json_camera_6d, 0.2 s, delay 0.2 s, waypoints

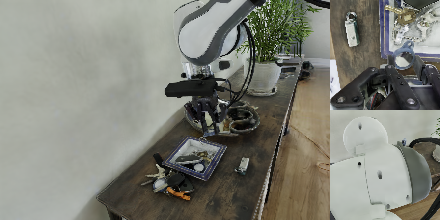R 139 59 624, 25 91 34, -78 -2 62, 35. Camera 427, -8 -89 -45
{"arm": {"position": [0.139, 0.059, 0.624], "rotation": [-0.574, 0.420, -0.703, -0.781, -0.022, 0.624], "gripper": 0.035}}

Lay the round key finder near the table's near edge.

{"arm": {"position": [0.151, 0.087, 0.555], "rotation": [-0.589, 0.407, -0.699, -0.783, -0.073, 0.617], "gripper": 0.001}}
